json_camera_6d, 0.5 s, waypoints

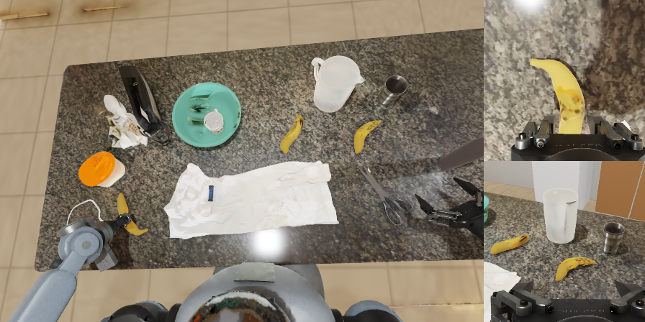R 483 63 746, -25 -57 78, 92 -40 1, 103. L -405 197 1012, -5 -4 100, -90 44 -3, 43. Camera 1020, -10 -27 -96
{"right": {"position": [0.483, 0.063, 0.746], "rotation": [-0.306, -0.722, -0.621, 0.918, -0.397, 0.009], "gripper": 0.103}, "left": {"position": [-0.405, 0.197, 1.012], "rotation": [0.441, 0.896, 0.059, -0.896, 0.443, -0.029], "gripper": 0.043}}

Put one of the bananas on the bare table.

{"right": {"position": [0.483, 0.063, 0.746], "rotation": [-0.306, -0.722, -0.621, 0.918, -0.397, 0.009], "gripper": 0.103}, "left": {"position": [-0.406, 0.199, 1.030], "rotation": [0.443, 0.895, 0.055, -0.895, 0.445, -0.031], "gripper": 0.043}}
